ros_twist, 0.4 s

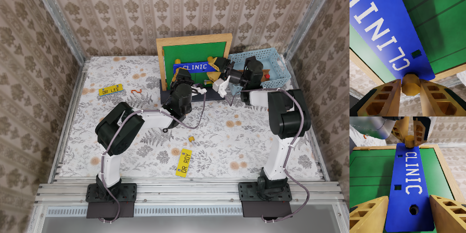R 470 -107 218, 45 89 1, 0 -1 100, 58. L 445 27 226, 99 10 -1, -5 45 -89, 25. Camera -181 22 950, 49 3 -87, 0 -100 -3

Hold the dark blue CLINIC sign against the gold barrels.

right_twist: {linear: {x: 0.000, y: 0.000, z: 0.000}, angular: {x: 0.00, y: 0.00, z: 0.00}}
right_gripper: {position: 0.017}
left_twist: {linear: {x: 0.004, y: 0.006, z: 0.004}, angular: {x: -0.09, y: -0.01, z: 0.00}}
left_gripper: {position: 0.046}
